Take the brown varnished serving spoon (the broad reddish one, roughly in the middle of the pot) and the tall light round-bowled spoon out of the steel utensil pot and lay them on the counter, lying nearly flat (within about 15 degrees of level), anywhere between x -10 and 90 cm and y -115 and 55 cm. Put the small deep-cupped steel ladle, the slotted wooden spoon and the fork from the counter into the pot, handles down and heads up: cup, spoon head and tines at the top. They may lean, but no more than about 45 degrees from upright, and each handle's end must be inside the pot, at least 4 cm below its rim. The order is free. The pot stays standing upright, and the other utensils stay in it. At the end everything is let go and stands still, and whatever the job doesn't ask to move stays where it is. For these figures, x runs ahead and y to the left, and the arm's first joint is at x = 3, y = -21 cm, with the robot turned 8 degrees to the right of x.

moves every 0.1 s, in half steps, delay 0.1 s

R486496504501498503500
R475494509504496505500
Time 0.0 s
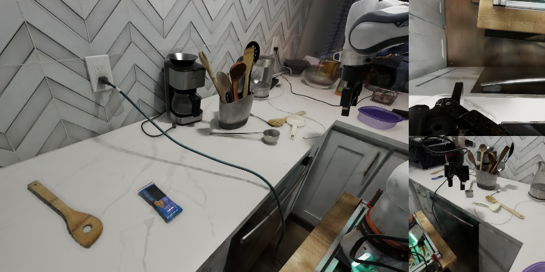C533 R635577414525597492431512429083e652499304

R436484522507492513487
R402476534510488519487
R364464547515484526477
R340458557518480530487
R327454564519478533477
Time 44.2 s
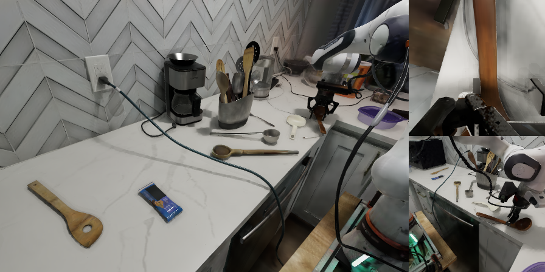C533 R650617479488596476411500545050e634511383

R500496496
R500498496
R500498496
R500498496
R500498496
R500498496
R500498496
R500498496
R500498496
R500498496
R500500496
R500500496
R500500496
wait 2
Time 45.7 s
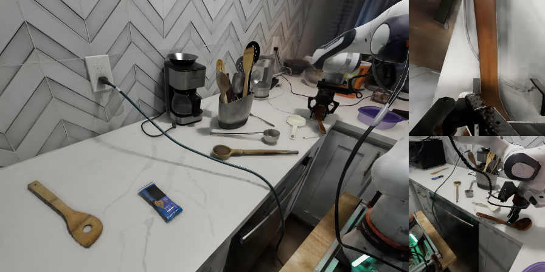C533 R650617478488596476411500545050e634510383

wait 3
R501494503
R501486503
R496468503
R495452502498502499500
R474440486497510501500
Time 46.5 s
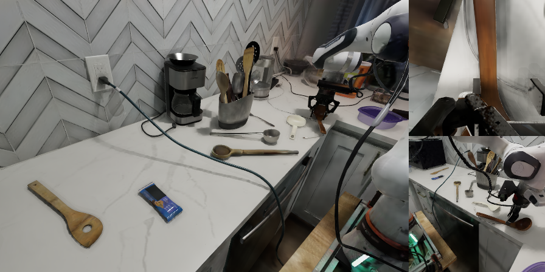C533 R650615478488597477411500545050e633509382

R454434471496520500500
R417444447496534500493
R384458424496544500493
R359470404495554502494
R347478396497562501500
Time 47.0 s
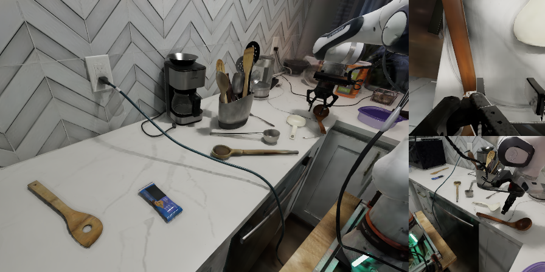C533 R639605472484596478418500558043e632504373

R344480394499566502500
R344480394498570504500
R344478394498572504500
R347478396498574504500
R349478397498574504500
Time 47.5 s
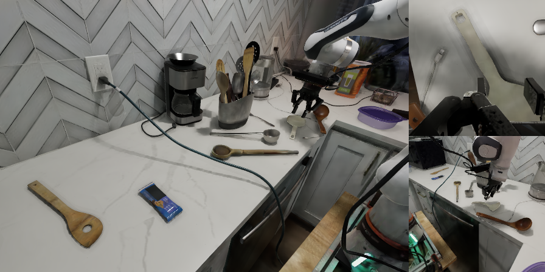C533 R610602455476596484447500585042e629495354

R349478397498572504500
R351478398501572503500
R352478398501572503500
R370480408501566503500
R385480418499558502500
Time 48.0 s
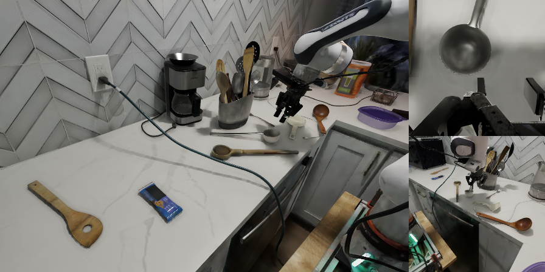C533 R581599437470595496486500599042e630492334

R417484442499546502500
R439486461499536502500
R464490483498524504500
R478490495498516504500
R486492501498510504500
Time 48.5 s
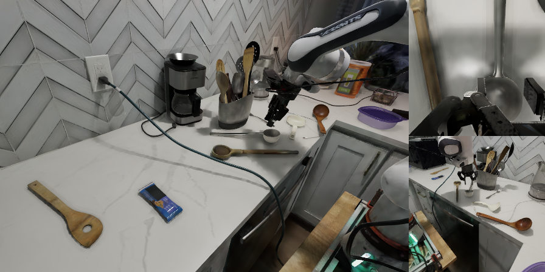C533 R569598427471596503508500600042e631492323

R485492503498508504500
R485492503498506504500
R485490503498506504500
R486490504
R486492504
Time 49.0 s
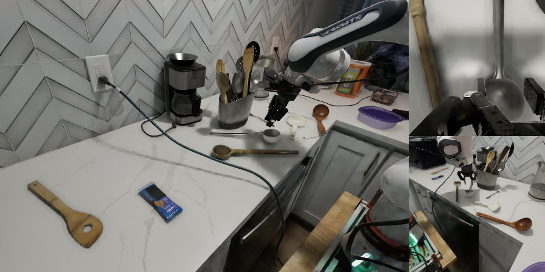C533 R568598427470595503511500599042e631492323

R491492504
R493494505
R496498503
hold
hold
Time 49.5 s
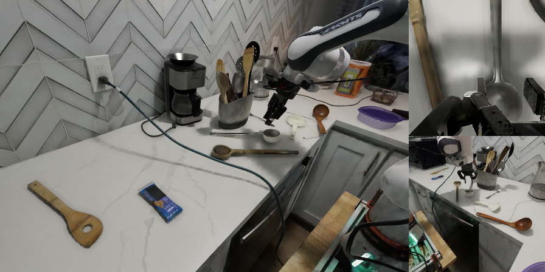C533 R567597427469595504513500599042e631492323

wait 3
R496510500
R493518501
R485536503
R477554506
R472568510
R474580511
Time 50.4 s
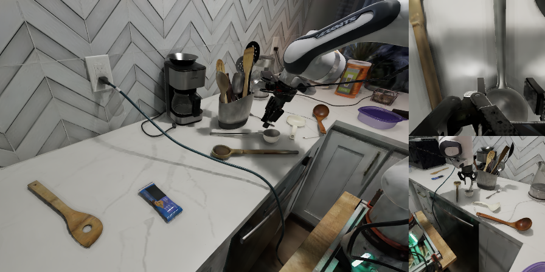C533 R564601427469595502512501599042e630492326

R479576509
R485568508
R493548505
R498532504
R503516504506496501500
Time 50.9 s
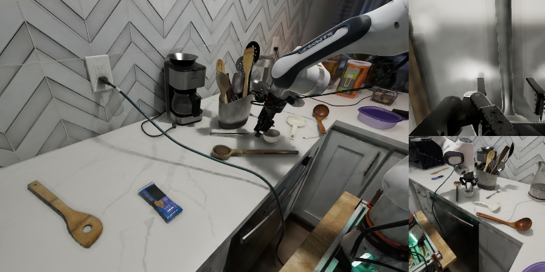C533 R560612428470595501514503599042e626492335

R505508503506496501500
R505504503506496501500
R506504501504496500500
R506504501504496500460
R506504501504496500460
